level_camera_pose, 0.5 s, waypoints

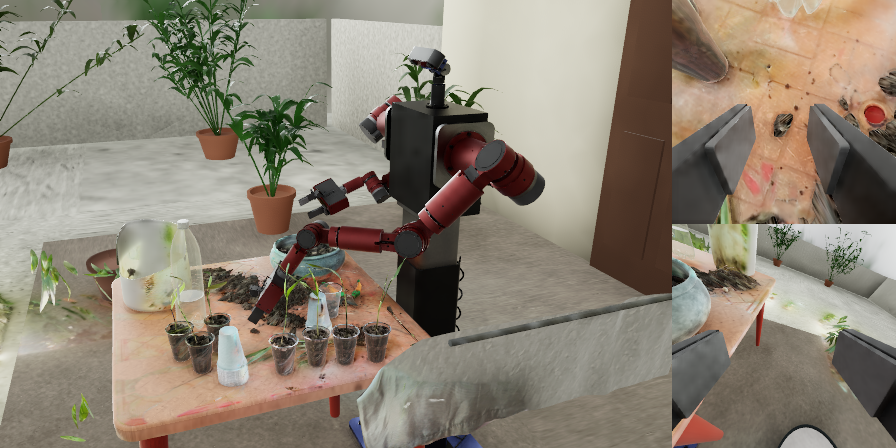R -111 743 2210, -88 36 -32, -43 -29 85, 78. L -223 820 1513, -54 84 4, 8 0 100, 38. Camera 879, 0 34 94, 100 0 0
R472686802412536468457471585078 L444705628446584504508500600038

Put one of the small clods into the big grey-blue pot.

L441715629446584505508500600037
